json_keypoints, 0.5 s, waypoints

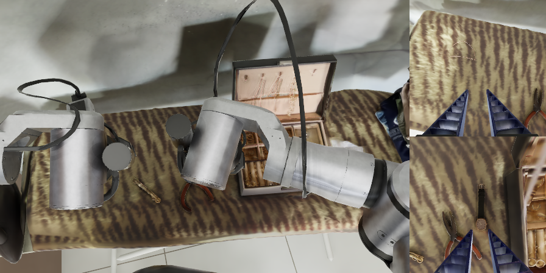R 404 12 39, 28 4 -96, 14 -99 0, 27. L 366 227 93, 36 20 -91, 47 -88 -1, 32. Camera 139 -8 781, 41 6 -91, 15 -99 0
{"right": {"points": [370.2, 7.7, 154.0, 400.7, 35.4, 38.9, 407.2, -11.0, 38.9]}, "left": {"points": [323.2, 203.9, 202.4, 378.0, 204.3, 92.5, 353.7, 250.4, 92.9]}}

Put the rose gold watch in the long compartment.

{"right": {"points": [375.1, 6.4, 127.4, 406.7, 20.6, 12.1, 409.3, 0.7, 12.1]}, "left": {"points": [323.2, 204.1, 202.1, 378.1, 204.4, 92.2, 353.7, 250.8, 92.6]}}
